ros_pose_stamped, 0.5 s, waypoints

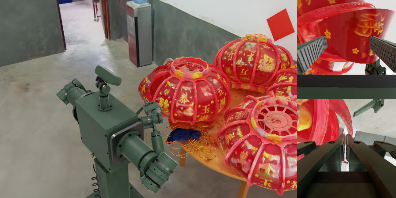R 488 215 220, 41 85 -33, -91 34 -25, 2. L 541 271 97, 63 -25 73, -68 28 68, 83. Base. Head 0 34. Camera -479 -972 1298, 53 64 -56, 77 -64 0
right_pose: {position: {x: 0.4880, y: 0.2148, z: 0.2204}, orientation: {x: -0.521, y: 0.626, z: 0.240, w: 0.528}}
right_gripper: {position: 0.0020}
left_pose: {position: {x: 0.5411, y: 0.2712, z: 0.0973}, orientation: {x: 0.302, y: 0.208, z: 0.520, w: 0.772}}
left_gripper: {position: 0.0833}
base: {forward: 0.0000, left: 0.0000, turn_left: 0.000}
head: {pan: 0.000, tilt: 0.588}

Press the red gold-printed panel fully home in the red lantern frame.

right_pose: {position: {x: 0.4886, y: 0.2148, z: 0.2210}, orientation: {x: -0.521, y: 0.626, z: 0.240, w: 0.529}}
right_gripper: {position: 0.0000}
left_pose: {position: {x: 0.5475, y: 0.2665, z: 0.1006}, orientation: {x: 0.288, y: 0.200, z: 0.523, w: 0.777}}
left_gripper: {position: 0.0852}
base: {forward: 0.0000, left: 0.0001, turn_left: 0.000}
